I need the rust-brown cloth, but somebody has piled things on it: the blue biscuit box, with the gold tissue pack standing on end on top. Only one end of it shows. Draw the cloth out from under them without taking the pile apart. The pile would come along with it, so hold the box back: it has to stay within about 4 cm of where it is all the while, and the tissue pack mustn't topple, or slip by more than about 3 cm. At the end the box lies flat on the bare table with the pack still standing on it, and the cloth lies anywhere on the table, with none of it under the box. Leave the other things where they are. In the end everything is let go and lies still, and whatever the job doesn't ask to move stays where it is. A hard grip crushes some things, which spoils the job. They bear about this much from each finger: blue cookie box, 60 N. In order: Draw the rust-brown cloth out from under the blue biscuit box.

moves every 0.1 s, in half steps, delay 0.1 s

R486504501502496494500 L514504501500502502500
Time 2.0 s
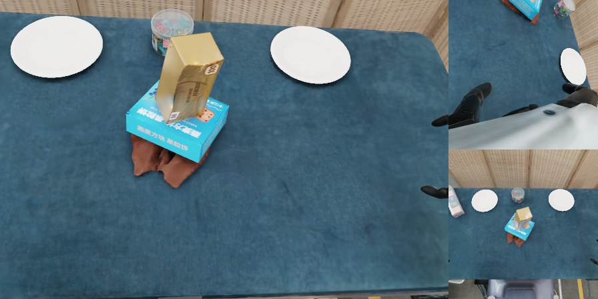C556 R598630339448571547516453587097e620564263 L397638330539579547485455588095e383566253

R474510501505494488500 L528508501500506504500
R450514502509488480500 L552516505498510502488
R438520503511484473500 L564522507496514504488
R428520505513480473495 L574524508496516504487
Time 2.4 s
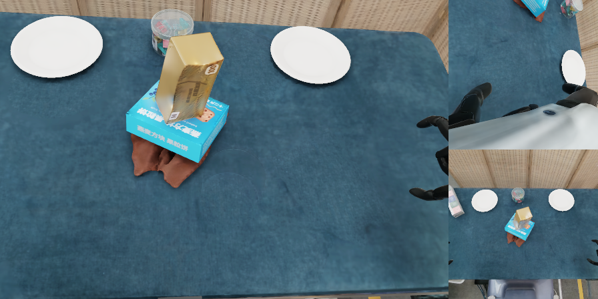C556 R590633340456576548502447585097e619569264 L405640330538581544491456589085e383568255

R430520503513482473495 L574524508498514506493
R430520503511482471500 L574524508498514506489
R430520503511482473500 L574524508496516504492
R430522503511482473500 L572524507496516504489
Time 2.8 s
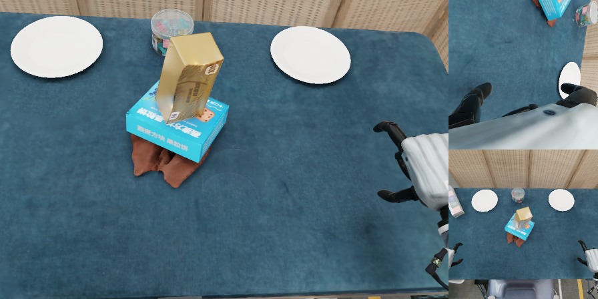C556 R576637341467580550479442579095e617577267 L418645332537584538503458591071e384573258

R428524503511482473500 L572524507498514506492
R428522503511482473494 L574526510498514506489
R430522503511482471494 L574526510496514504492
R430522503511482471500 L572526511496514504489
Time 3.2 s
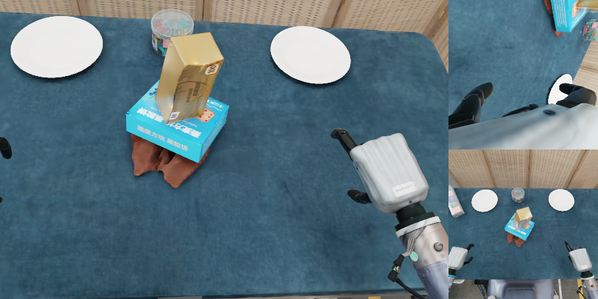C556 R563642341479581554457443570088e614584271 L431650333536587533514460591055e386578263

R428522501511480473500 L571526513498514504492
R428524501509480472500 L571526515498516504489
R430524503511482471500 L569528515498516506492
R430522503511482471495 L567528517498514506491
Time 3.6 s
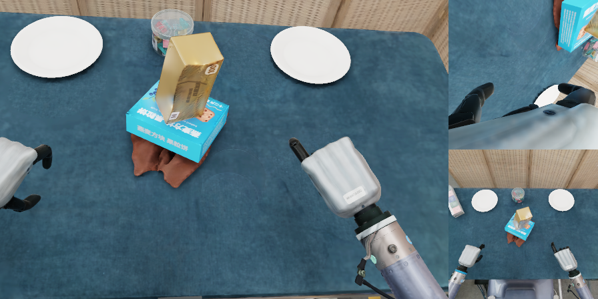C556 R549646342490580559437449559088e610589276 L444656336535590528525463589039e389584269

R430522501511482471495 L567528517498514506494
R430522501511482471500 L567530519498514506500
R428522503509482470500 L565530519496514506500
R432522505509482472500 L563532521496514506500
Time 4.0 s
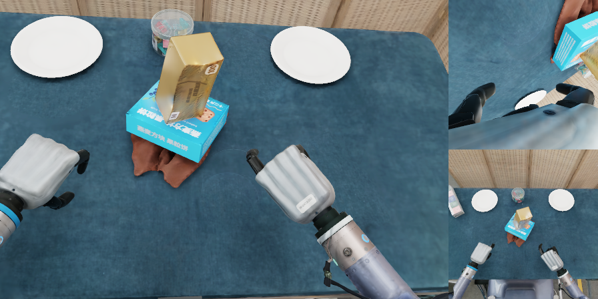C556 R536651342500576565420461546084e605594281 L456662339532592522535466588033e393589275

R438520503509484476500 L555528521498514504500
R458514502507490482500 L541520516500510504500
R466512500505492486500 L531518514500508504500
R470510503505492486500 L527518513498506502500
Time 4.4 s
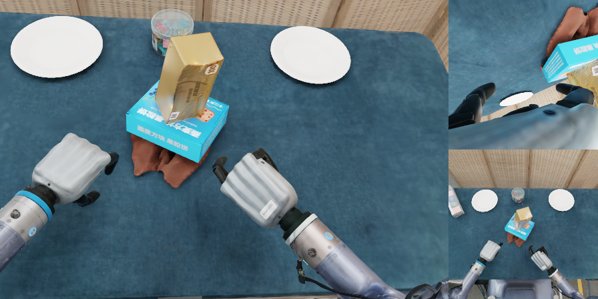C556 R526654343505571570412470537084e601596285 L464667343531593519542469585033e398592281

R470510501505492488500 L525516513498506502500
R476506503504494490500 L521512511
R480506501502496492500 L518510509500504502500
R484504501502496494500 L516508507
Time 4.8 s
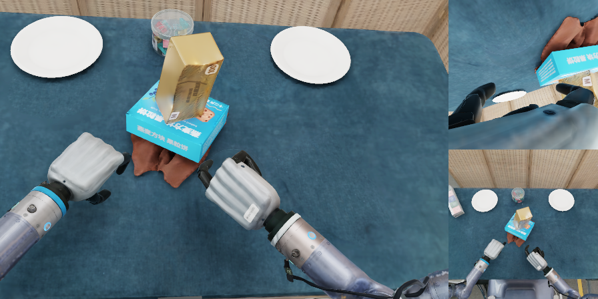C556 R521656343508569572408476532084e599597287 L468670345530594517545470584033e400594283

R490502500 L510504504
R492502502502496494500 L510504504500504500500
R488504501502496492500 L510506506
R486504501502496492500 L512508509500504502500
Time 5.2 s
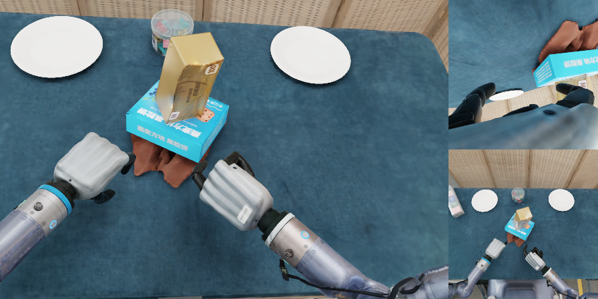C556 R519656343508567573407480530084e598597288 L469671346529594517547471583033e401594284

R488502501502496494500 L512506507
R494502500 L508502504
R498500500
hold
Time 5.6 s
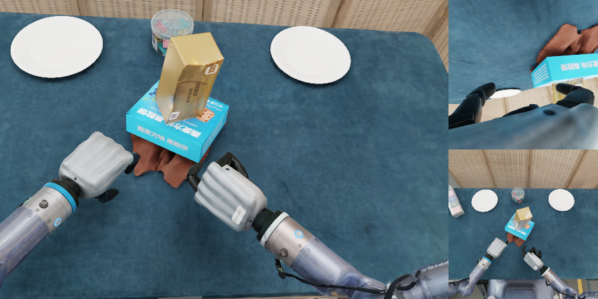C556 R518657343509567574406482528084e597597289 L470672347529594516548471583033e403595286

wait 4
R492504504502498496500 L502502506
R484506509502496492500 L505506512
R473512515505494488500 L511510521
R469514521507492484500 L515514525
R465518522507490482500 L515518527
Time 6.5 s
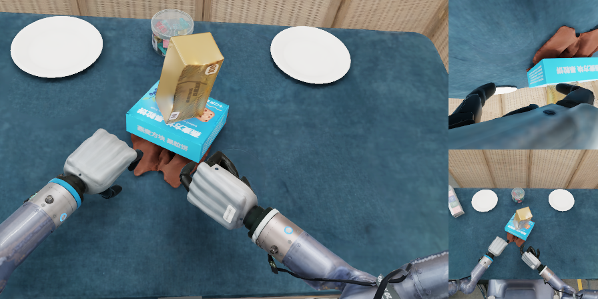C556 R513659346511563577403489523084e594598292 L472674350529594516548471583033e405596287

R467516526507490482500 L513522525
R467516526507490482500 L511522519
R469516529507490482500 L510520510
R472516531505490482500 L506514504
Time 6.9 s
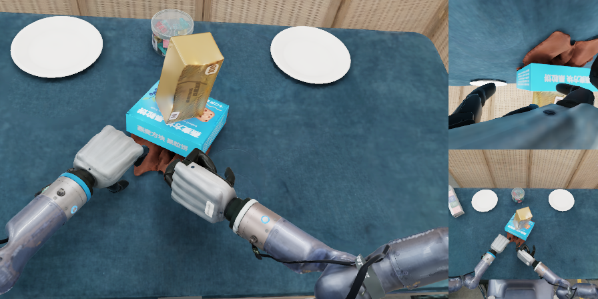C556 R507662351513557581401501515083e589598297 L474678354529594516547471583033e409599289

R476514531505490482500 L502510500
R482512531507490482500 L502508502500502500493
R487510529507490482500 L504510504500502500493
R493506518505494488500 L504508502
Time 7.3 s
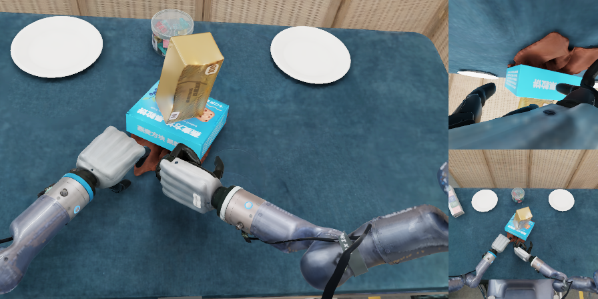C556 R503665357514551585401513508083e584596302 L474679356530594516547471583026e410600289

R497502518505496488500 L504506500500500502493
R499504520505494486500 L504506500500500500493
R499502518504494490500 L504504502
R501502514502496494500 L504504504500502500494
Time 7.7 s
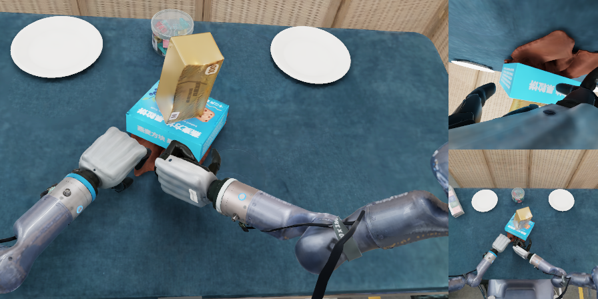C556 R502665360515547587402521505083e582594305 L475681356529594516547471583019e412601289

R501504512502496494500 L504504504500502500493
R501504512502498494500 L502504502
R502504510 L504504502
R502502510 L504504504
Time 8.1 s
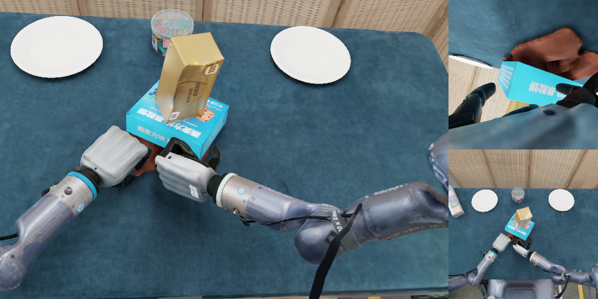C556 R503666363515546588403524504083e581592306 L475681357530594516548471583012e412601290

R502500510 L504504504500500500490
R502500506 L504502504500500500490
hold
hold
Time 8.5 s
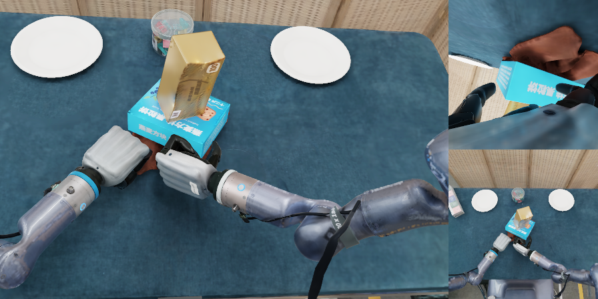C556 R503666364515546588403524504083e580592306 L475682358529594516548471583000e413602290

hold
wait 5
L498496494500500500514
L496490490500500500512
L494488490500500502519
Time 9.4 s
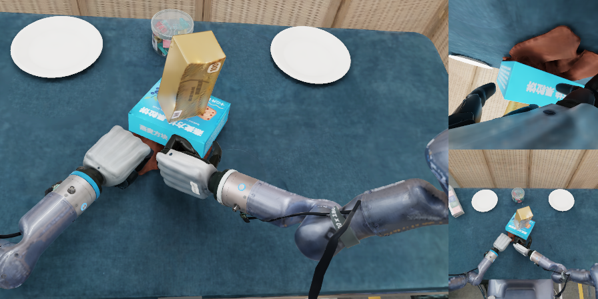C556 R503666364515546588403524504083e580592306 L476681357530594516548471582006e413601290

L492488492500498502515
L496490494500498500516
L496494496500498500511
L494498498500498500507
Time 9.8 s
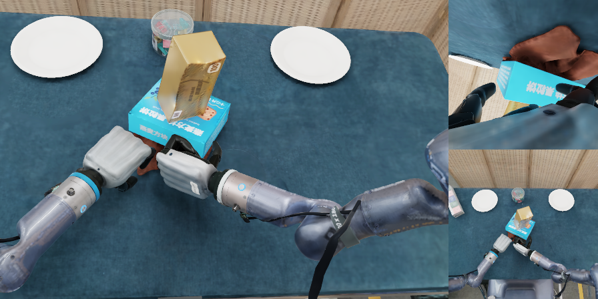C556 R503666364515546588403524504083e580592306 L477679355530594516548471582023e411600290

L494500500
L492500500
L494500500
L494500500
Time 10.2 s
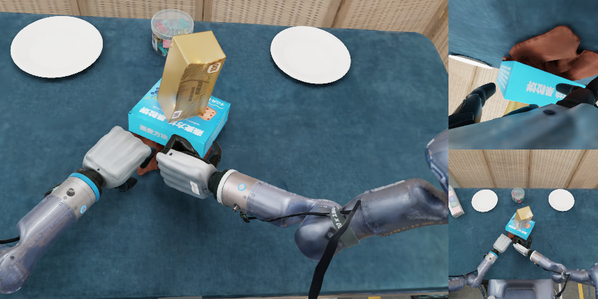C556 R503666364515546588403524504083e580592306 L477679355530594516548471583024e411600290

L494502502
L494502502
L496500500
hold
hold
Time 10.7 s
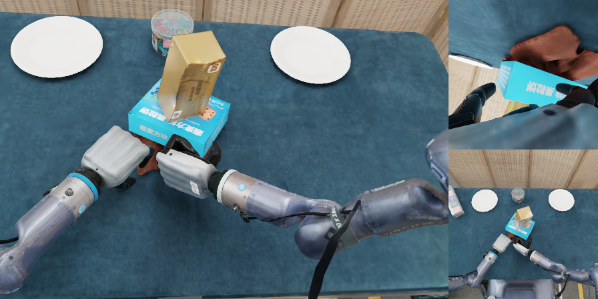C556 R503666364515546588403524504083e580592306 L476679355530594516548471583024e411600289

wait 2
L502504498
L506506496
L508508498500500500496
L508510500
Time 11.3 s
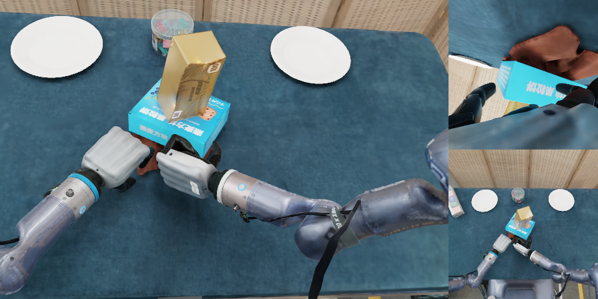C556 R503666364515546588403524504083e580592306 L476679355529594517547471583024e411601289

L506508504500502500492
L508506504500502500493
L510506504500502500491
L512506503498502500494
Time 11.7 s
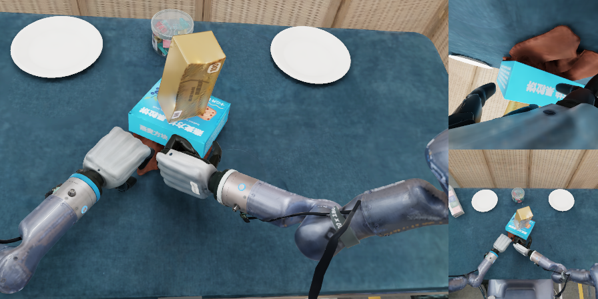C556 R503666364515546588403524504083e580592306 L476681356529594517547471583016e413602290

L510506504498502500494
L510506506
L508506504500500500493
L508506502
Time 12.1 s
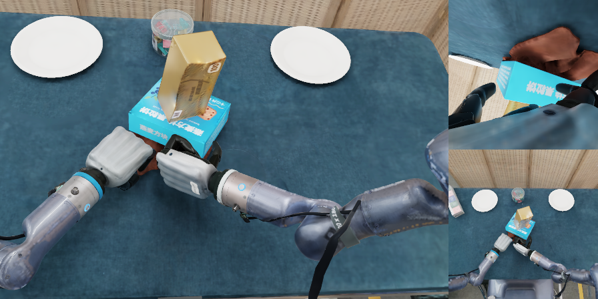C556 R503666364515546588403524504083e580592306 L477682357529594516548471583007e414602290

L508504500
L506504500
L506502498
L506502498
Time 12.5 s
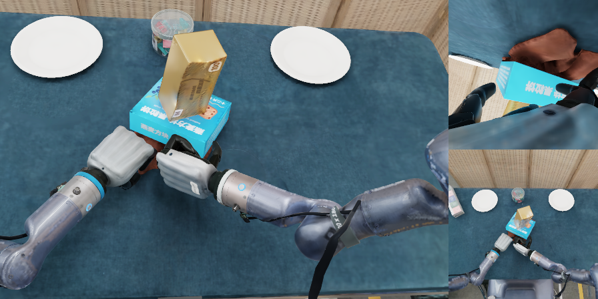C556 R503666364515546588403524504083e580592306 L477682358529594517548471583007e414603290

L504502498
L504502498
L504502498
L504502498
L504502498
L502502498
L502502496
L502502498
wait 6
L498502492
L497500488
L491500480
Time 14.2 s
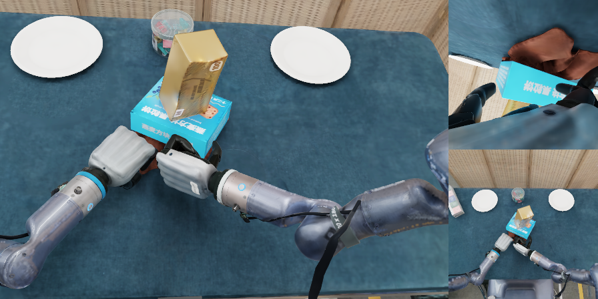C556 R503666364515546588403524504083e580592306 L478682357530594516548471583007e414603290

L483500475
R500502500 L479500475
R500504500 L477500475
R500504500 L477500475
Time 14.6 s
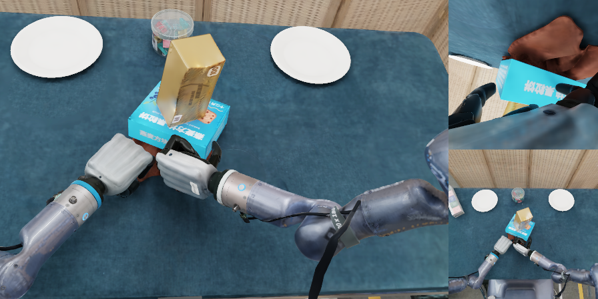C556 R503666364514546588403524504083e580592306 L477682352530594516548471583007e412602288

R500504500 L477500475
R500504500 L477500477
R502506502 L477500477
R502506502 L477500477
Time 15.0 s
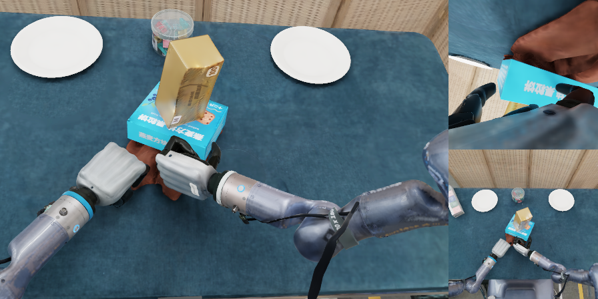C556 R503667364514546588403524504083e580593306 L474682347530594516548471583007e409602285

R500504500 L477500475
R500504500 L477500475
L477500475
R502504502 L477500477
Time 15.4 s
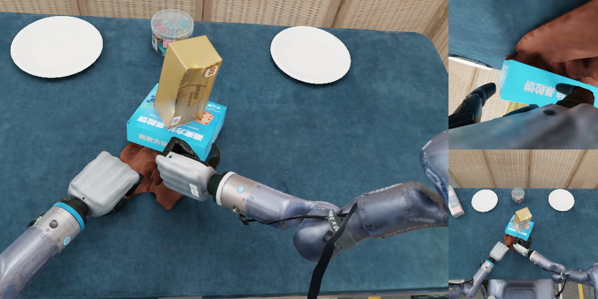C556 R503668364515546588403524504083e579593306 L472682342530594516548471583006e407602283

R500504500 L477500477
L477500477
L477500475
L477500475
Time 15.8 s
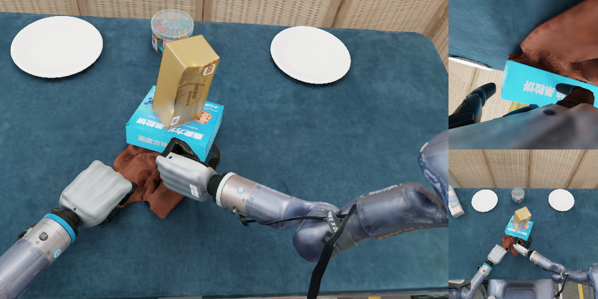C556 R503668364514546588403524504083e579594306 L469682337530594516548471583006e405602280

L477500475
L475500471
L474500467
L470500458
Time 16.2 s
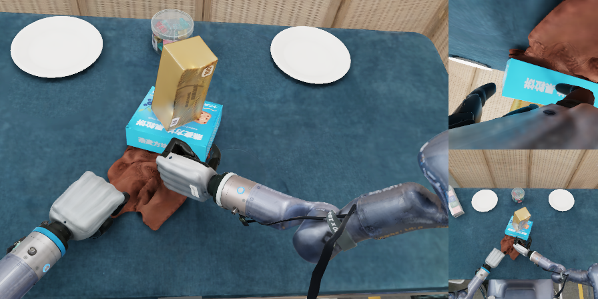C556 R503668364515546588403524504083e579594306 L467682331530594516548471583006e402602276

L466500454
L462500450
L462500450
L473500469
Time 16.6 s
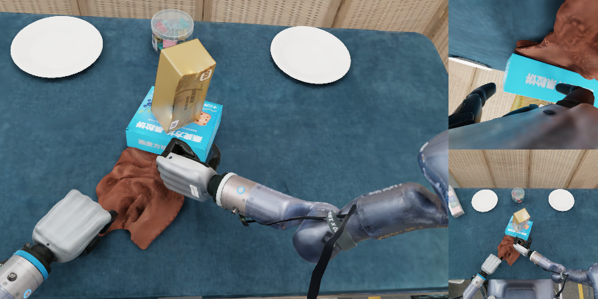C556 R503668364515546588403524504083e579594306 L462682321530594516549471582006e400601271

L477500473
L475500473
L475500473
L477500479
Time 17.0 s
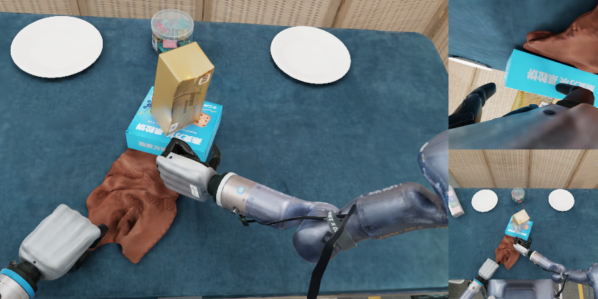C556 R503668364515546588403524504083e579594306 L459682316530594516548471583006e398601268

L481500483
L481500485
L483500487
L483500487
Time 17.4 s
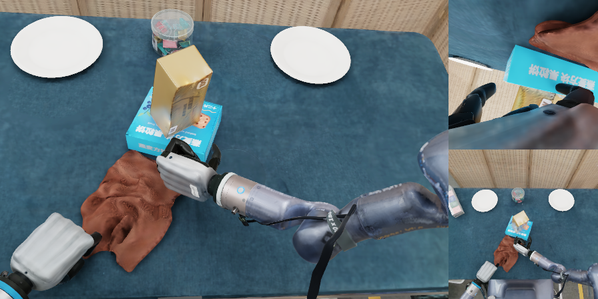C556 R503668364515546588403524504083e579594306 L457682313530594516548471583006e398601266

L483500487
L484500491
L486500495
L488500497
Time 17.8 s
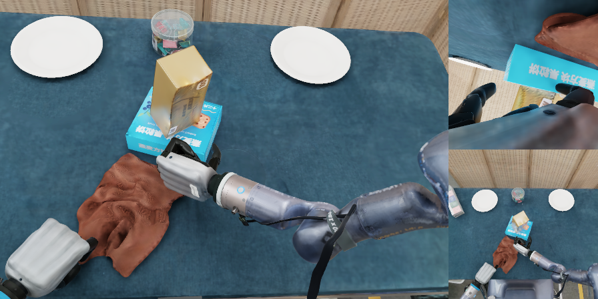C556 R503668364515546588403524504083e579594306 L457682311530594516548471583006e397601264

L488500497
L490500500
L490500500
L490500500
L490500500
L492500502
L494500502
L496498502
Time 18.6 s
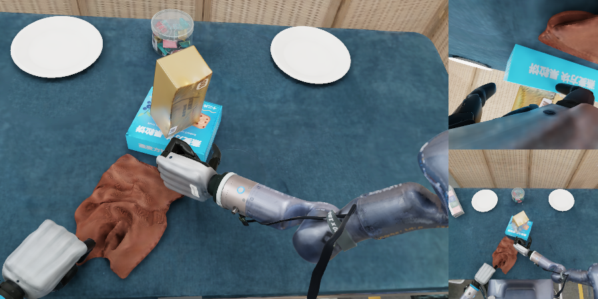C556 R503668364515546588403524504083e579594306 L455682310529594516548471583006e397600264

hold
hold
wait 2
R500496494500498498500 L498496492500500500514
R503494488 L493492484500500500513
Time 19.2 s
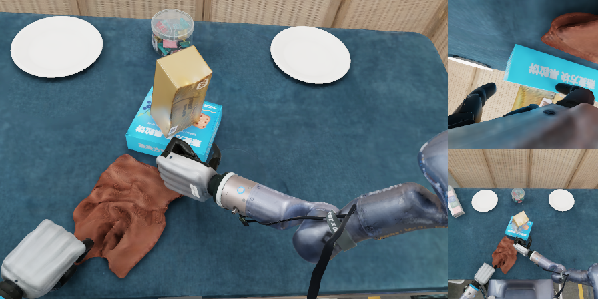C556 R503668363514545588403524503083e580593306 L455682310529594516548471583006e396600263

R511490475500496500500 L491486480500500498524
R520484465500494500500 L491482480502500498519
R530476459500488500500 L491466482502500498523
R538472460500486500500 L491454484500502500516
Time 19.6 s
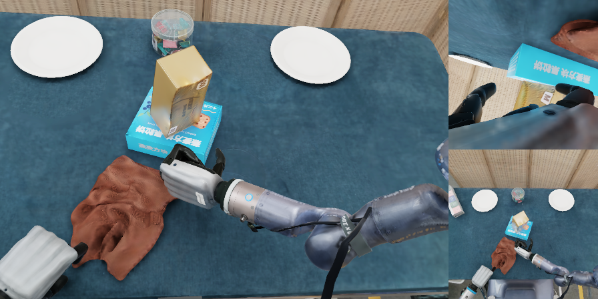C556 R506664357510546588403523498083e585589305 L453678306529594516548471583030e394596262

R546470466500484498500 L486438491500502500513
R542474470500486498500 L484434497500500500508
R531480481502490498500 L488446501502500498506
R525486483500490500500 L490456502
